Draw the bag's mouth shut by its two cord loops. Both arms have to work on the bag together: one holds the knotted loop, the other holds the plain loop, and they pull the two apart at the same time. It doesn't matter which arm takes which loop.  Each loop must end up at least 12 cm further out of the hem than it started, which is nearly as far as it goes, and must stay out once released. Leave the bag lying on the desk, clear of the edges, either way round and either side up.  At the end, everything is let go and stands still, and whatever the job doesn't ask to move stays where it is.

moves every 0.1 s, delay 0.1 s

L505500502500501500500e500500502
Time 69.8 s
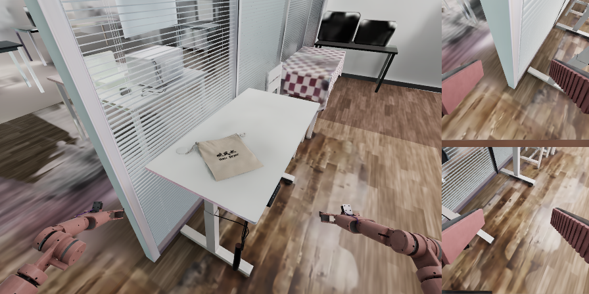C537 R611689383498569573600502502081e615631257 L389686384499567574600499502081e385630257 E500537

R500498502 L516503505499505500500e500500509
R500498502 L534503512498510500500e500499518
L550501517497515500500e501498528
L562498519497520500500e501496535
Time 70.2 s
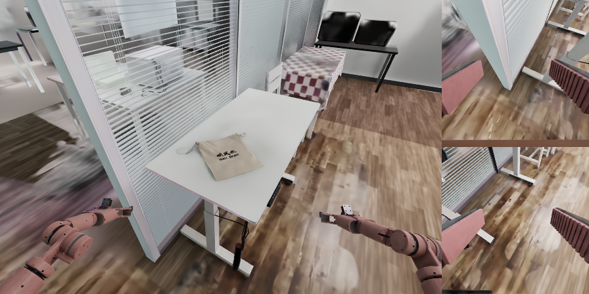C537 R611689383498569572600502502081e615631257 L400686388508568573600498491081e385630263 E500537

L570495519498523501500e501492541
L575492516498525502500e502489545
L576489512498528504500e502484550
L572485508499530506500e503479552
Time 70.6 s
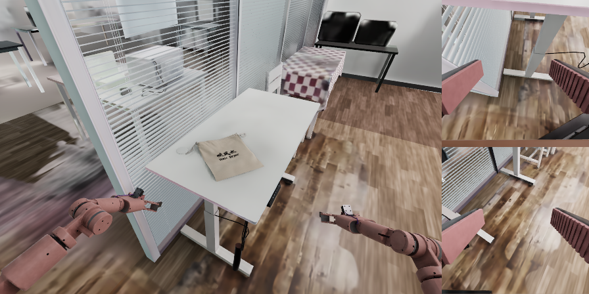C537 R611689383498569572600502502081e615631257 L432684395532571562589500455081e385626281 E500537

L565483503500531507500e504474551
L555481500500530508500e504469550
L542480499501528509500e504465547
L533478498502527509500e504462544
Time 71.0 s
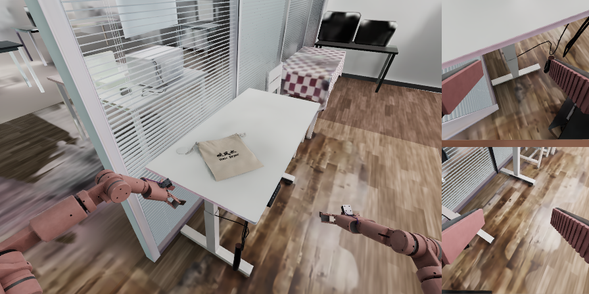C537 R611689383498569572600502502081e616631257 L459677396549576543558508419081e387614303 E500537

L521478498502525509500e503460539
L512477500502522509500e504459534
L505477502502519508500e504461528
L500477503502516506500e502464522
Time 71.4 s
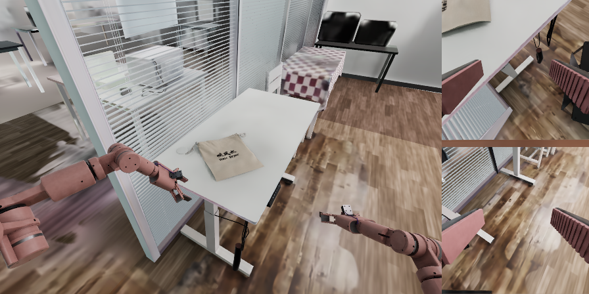C537 R611689383498569572600502502081e616631257 L468667394551582526523516404081e388597319 E500537

L497477504503513505500e501468518
L495482503502510505500e501474513
L495487503501506503500e502481509
L498492502501503501500e501490504
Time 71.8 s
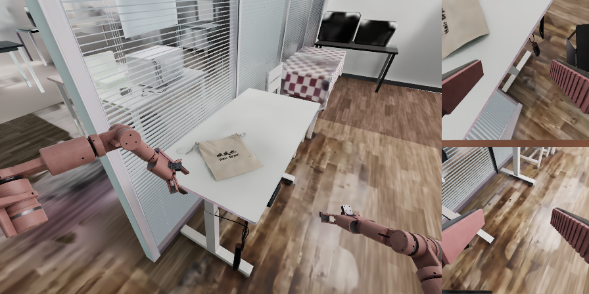C537 R611689383498569572600502502081e616631257 L467659396549585520504521402081e389584326 E500537

L498499500e501496502
hold
hold
hold
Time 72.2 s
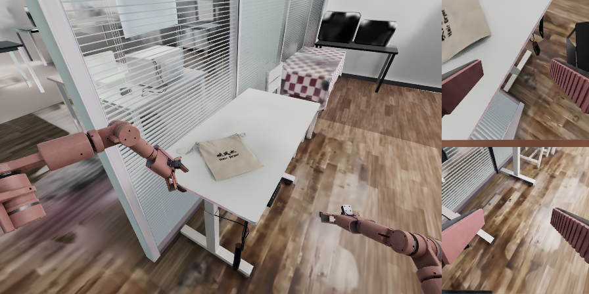C537 R611689383498569572600502502081e615631257 L466657396548585519502521402081e388582327 E500537

hold
R495498500498504500460 L500501500499500500460
R491496500497507501460 L500500500500500500460
R488494502497508502470 L500500500500500500469
R488494502496509502489 L500500500500500500488
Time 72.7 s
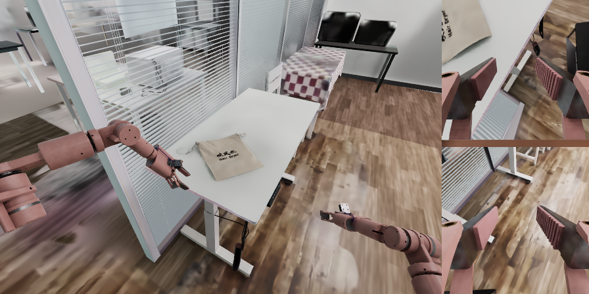C537 R609688383502571570600502495046e608632259 L466657396548585519502521402046e389581327 E500537

R487493502496510502500
R491496501497506501500
R491496502498505502500
R489495501497509502500
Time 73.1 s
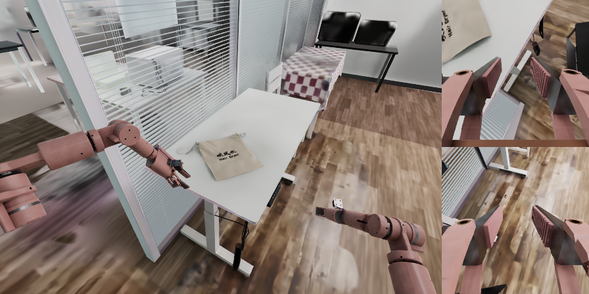C537 R604686383509575565598504483040e594630264 L466657396548585519502521402040e388582327 E500537

R486493502496510502500
R490495502498505502500
R491496502498505502500
R490495501497509503500
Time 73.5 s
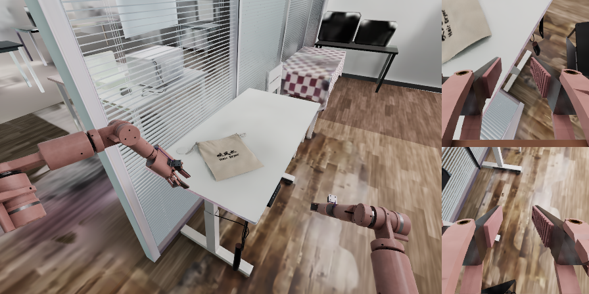C537 R600683384514578561596505471040e583627269 L466657396548585519502521402040e388582327 E500537

R486493502497509504500
R492496501498505502500
R492496502498506502500
R489496501497509503500
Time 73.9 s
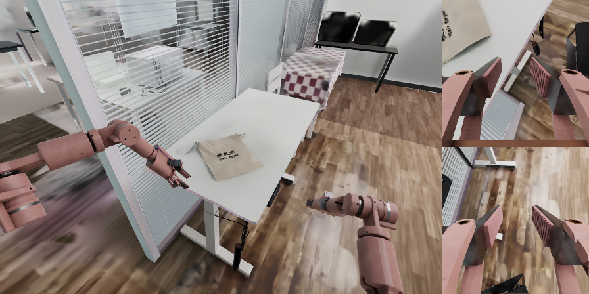C537 R597682384519582554591507458040e574623274 L466657396548585519502521402040e388582327 E500537

R485493502497509503500
R491495501498505502500
R491495502499505503500e499496509
R489495501498509504500e497493513
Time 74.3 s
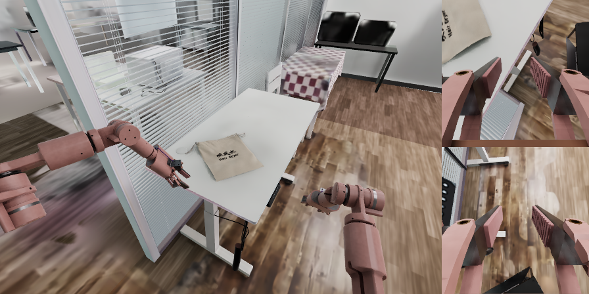C537 R591680384520584550586509449040e568618279 L466657396548585519502521402040e388582327 E500537

R488494502497509503500
R492496502498505502500
R492496502499506502500
R489495501498509503500e498493512
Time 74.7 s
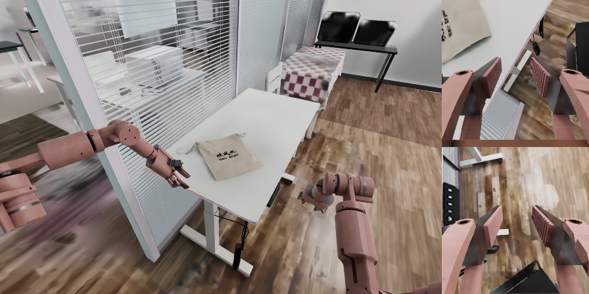C537 R588678385522587544579511439040e566615283 L466657396548585519502521402040e388582327 E500537

R486493502498509504500e500492515
R494495503499505502500
R493496502499505503500
R489495501498509504500
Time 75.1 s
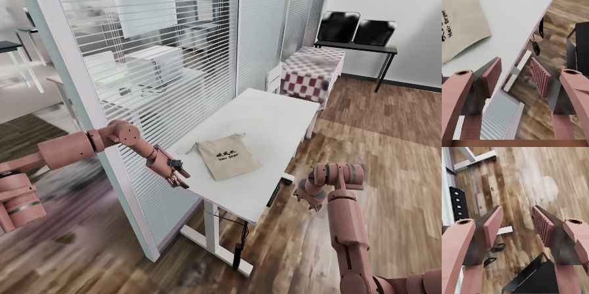C537 R583676385523589539571513430040e565612288 L466657396548585519502521402040e388582327 E500537

R487493501498510504500
R492496501499505503500e504498508
R492496502500505503500e506499507
R491495502499509503500
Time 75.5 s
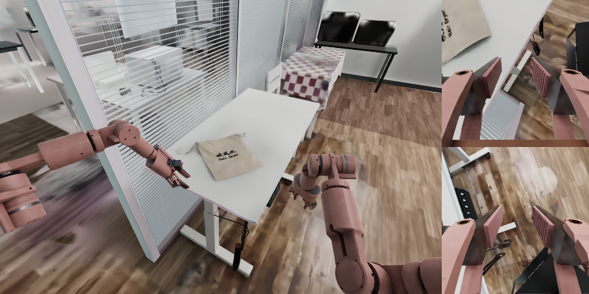C537 R579674385522591535561515422040e563608292 L466657396548585519502521402040e388582327 E500537

R488494502499510504500
R492496502500505503500
R492496501500505503500
R489495500499509504500e501493510
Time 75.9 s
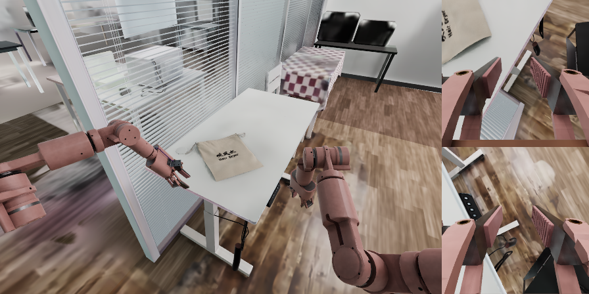C537 R575672385522593531549517415040e562604296 L466657396548585519502521402040e388582327 E500537

R487494501499510505500e502492511
R494496502500506503500
R493496502500506503500
R489495501500509504500
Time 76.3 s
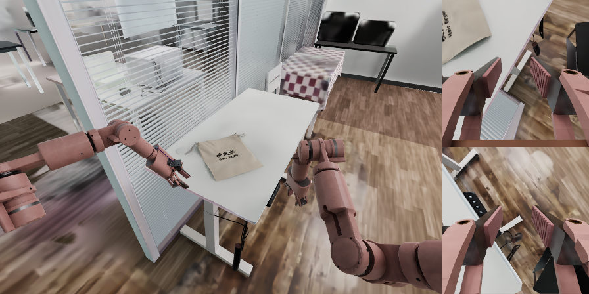C537 R571670386520594528539518410040e561601299 L466657396548585519502521402040e388582327 E500537

R487493501500509504500
R492496501500505503500
R492496502501506503500e503498505
R489495501501510504500e502496506
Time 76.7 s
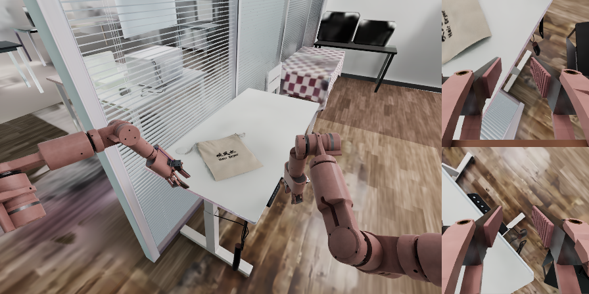C537 R567668386518595525527520406040e560597301 L466657396548585519502521402040e388582327 E500537

R489494502500510504500
R493497501500505503500
R492496501501505503500
R489495501501509504500
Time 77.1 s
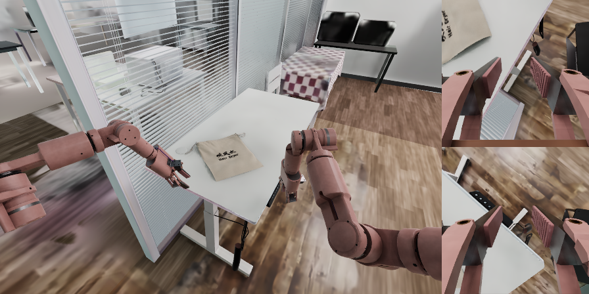C537 R563666386516596524514522403040e560595303 L466657396548585519502521402040e388582327 E500537

R488494501501510504500
R493496501501506503500
R493497501501505503500e503501502
R492497501501507503500e503500503
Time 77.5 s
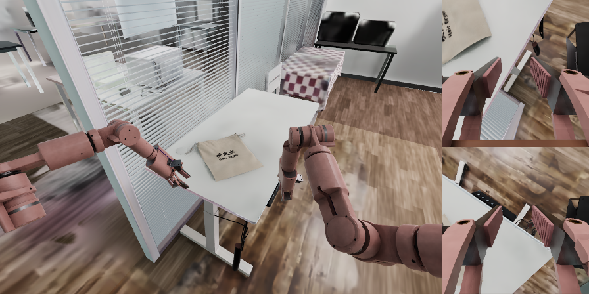C537 R559664387513596524501524403040e558592304 L466657396548585519502521402040e388582327 E500537

R493496501501506502500
R492496501501506502500
R493497501501505502500
R495498500501504502500
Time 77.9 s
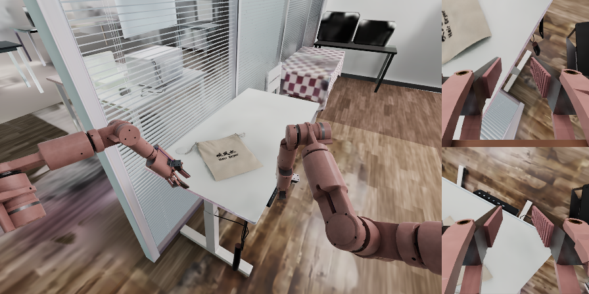C537 R556662387512596524491525404040e558592305 L466657396548585519502521402040e388582327 E500537

R495498500501505502500
R494498501501504502500
R495498501501503502500e504503502
R496498500501504502500e505504502
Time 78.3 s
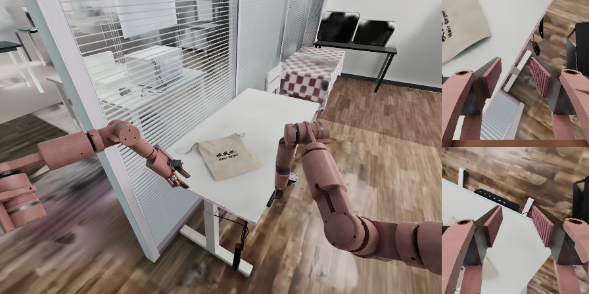C537 R553661387511596525484526405040e558591304 L466657396548585519502521402040e388582327 E500537

R497498501501503501500
R497499501500503501500
R497499500
R497498500501502501500
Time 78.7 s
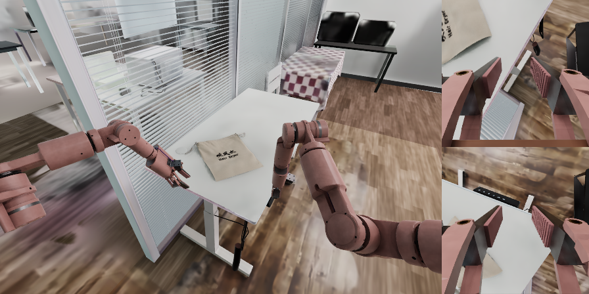C537 R551661387510596525479526406040e558591305 L466657396548585519502521402040e388582327 E500537

R497499500
R498499500500502500500
R498499500500502500500e505503502
R498499501501502501500e506505501
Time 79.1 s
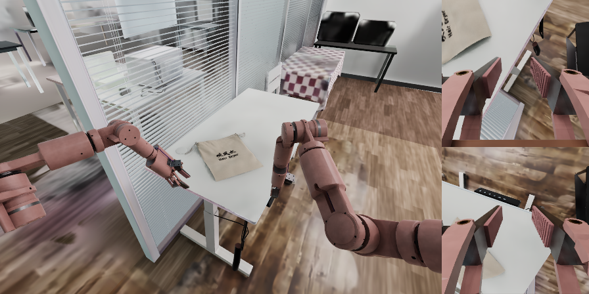C537 R550660387510596525475527407040e558591305 L466657396548585519502521402040e388582327 E500537

R500500501
R498500500500502501500
R497499500
R498499500501502500500
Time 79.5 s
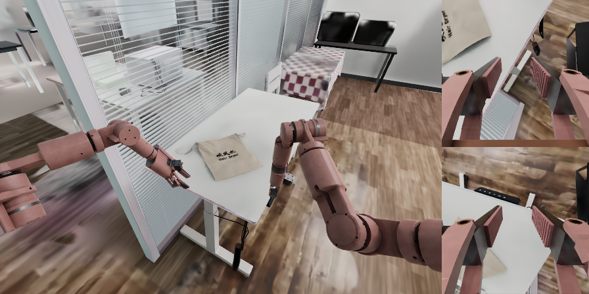C537 R550660387510596526473527408040e559591305 L466657396548585519502521402040e388582327 E500537

R498499500
R498499500500501501500
R498499501500502501500
hold
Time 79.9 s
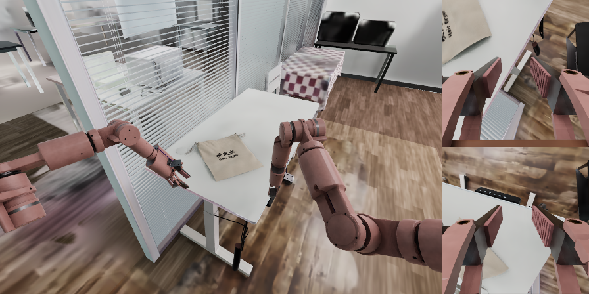C537 R549659388510596526469528409040e559591305 L466657396548585519502521402040e388582327 E500537

Re505505501
Re505505501
hold
hold
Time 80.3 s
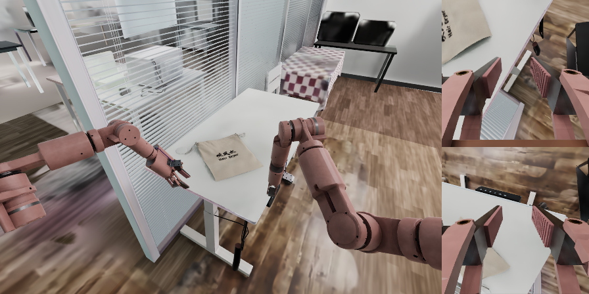C537 R549659388510596526469528409040e559591306 L466657396548585519502521402040e388582327 E500537

hold
hold
hold
hold
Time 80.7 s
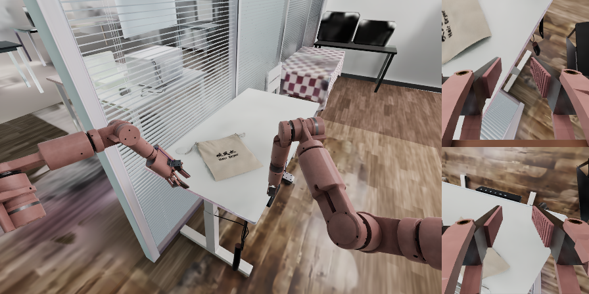C537 R548659388510596526469528409040e559591306 L466657396548585519502521402040e389582327 E500537

hold
B502496503
B505491507
B507487510
B509484511
B510483512
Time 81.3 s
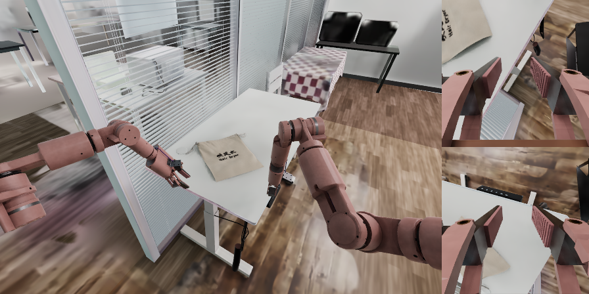C538 R550658385510596526468528409040e560590303 L468656394549585519501521402040e389581326 E500537

B510483512
B510483512
B510483513
B510483512
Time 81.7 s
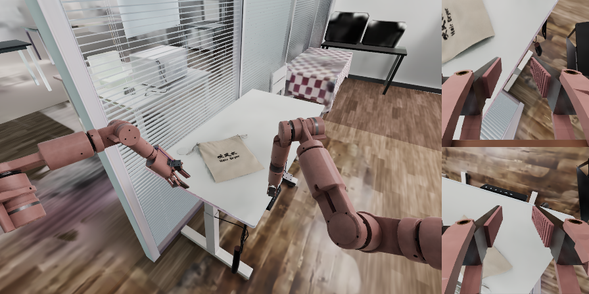C538 R545659390510596526469528409040e556591308 L463657399549585519501521402040e385582330 E500537

B510483512
B510483513
B510483513
B510483513
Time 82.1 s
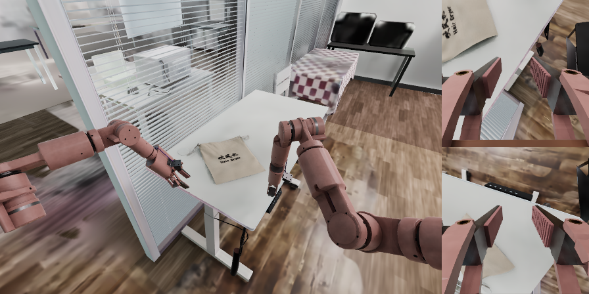C537 R549656388510596526469528409040e560588305 L467655396548585519502521402040e389579327 E500537

B511483512
B511483512
B511483512
B510483513
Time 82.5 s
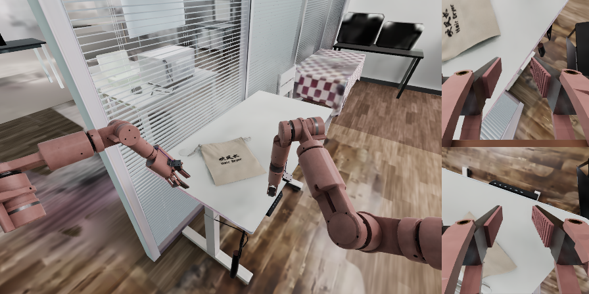C536 R551655388510596526468528409040e561587305 L469653397549585519501521402040e390578328 E500537

B510483513
B510483513
B510483513
B510483513
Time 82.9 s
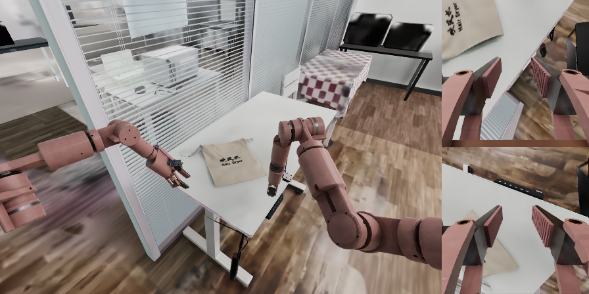C538 R549656387510596526469528409040e560589304 L467655395548585519502521402040e389579326 E500537

B510483512
B510483512
B510483512
B510483512
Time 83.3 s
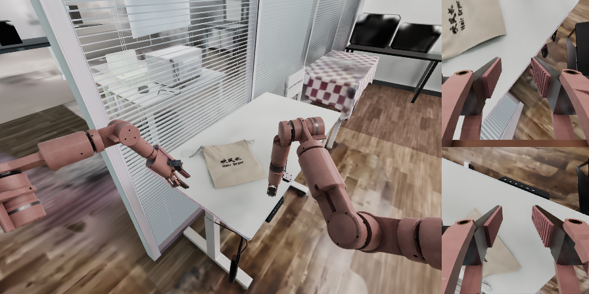C537 R547654387510596526469528409040e558587304 L465653395548585519502521402040e387577325 E500537

B510483513
B510483513
B510483513
B510483513
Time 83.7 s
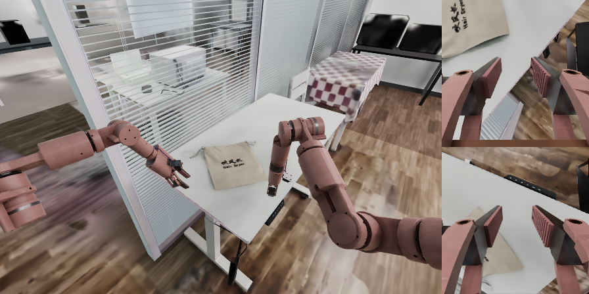C537 R547657386510596526468528409040e558589303 L465655394549585519501521402040e387580326 E500537

B510483512
B510483512
B510483512
B510483513
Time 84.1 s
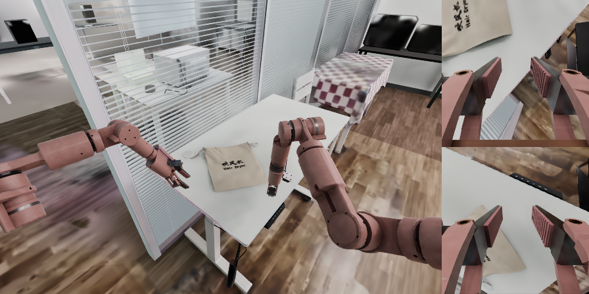C537 R551657388510596526469528409040e561590305 L469656396548585519501521402040e390580327 E500537

B510483513
B510483513
B510483513
B510483512
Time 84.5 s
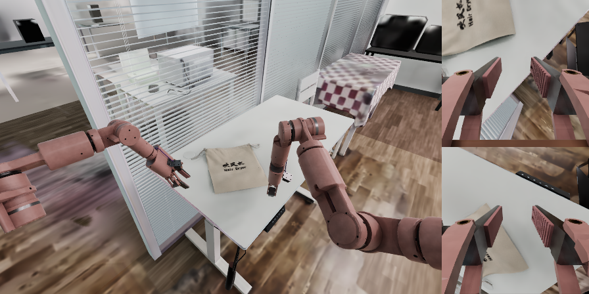C538 R548655385510596526467528410040e557588302 L466654395549585518500521402040e387578327 E500537

B510483512
B510483512
B510482513
B510482513
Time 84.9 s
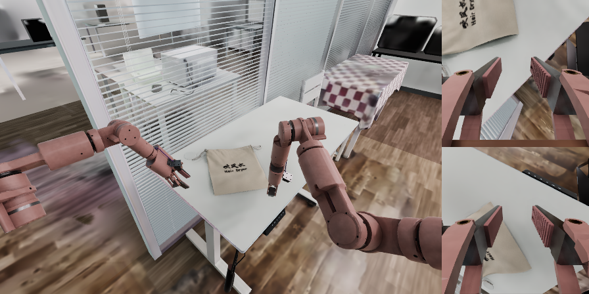C537 R549652385510596526468528409040e559585302 L467651394549585519501521402040e389575325 E500537

B510482513
B510483513
B510483512
B510483512
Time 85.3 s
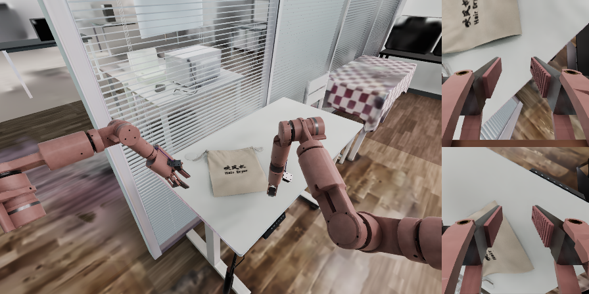C537 R548656387510596526469528409040e558589304 L465655395548585519501521402040e387579327 E500537

B510483512
B510483513
B510483513
B510483513
